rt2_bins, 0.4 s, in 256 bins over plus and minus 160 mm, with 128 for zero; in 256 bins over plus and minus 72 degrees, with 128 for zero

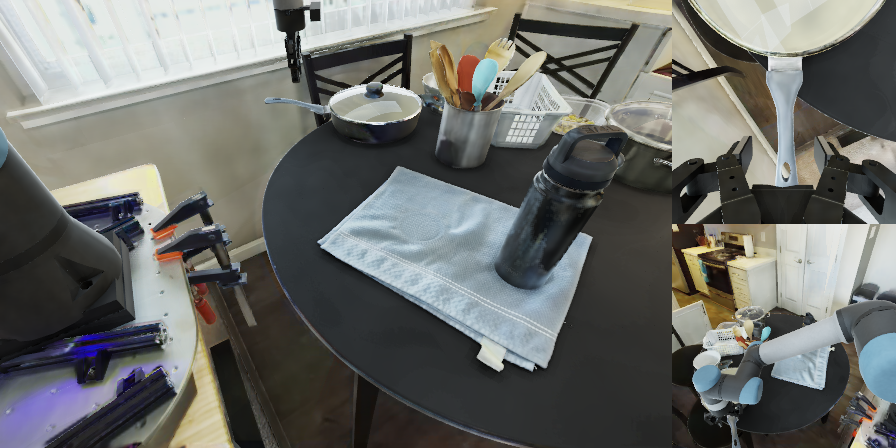R 548 497 166, 0 0 -100, -46 -89 0, 55. Camera 206 -389 484, 32 65 -69, 88 -48 -4

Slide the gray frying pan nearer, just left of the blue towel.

0 131 124 83 128 128 129 89
